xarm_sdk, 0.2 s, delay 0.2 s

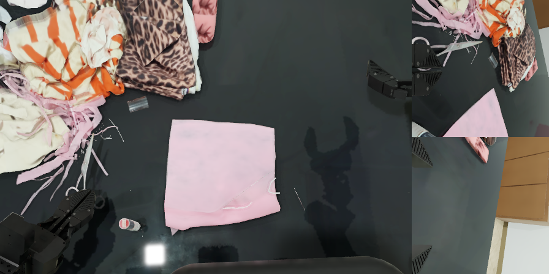R 485 -342 187, 80 21 -56, 27 -96 2, 108. L 246 273 69, 69 -35 -63, -49 -87 -5, 4. Camera 146 34 815, 28 -1 -96, -5 -100 0
right.set_servo_cartesian([485.2, -341.9, 186.5, 178.3, -56.1, 17.0])
right.set_gripper_position(850)
left.set_servo_cartesian([246.4, 273.2, 69.0, -175.7, -50.8, -32.6])
left.set_gripper_position(33)

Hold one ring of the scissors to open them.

left.set_servo_cartesian([299.8, 235.7, 77.2, -175.3, -49.0, -55.1])
left.set_gripper_position(0)
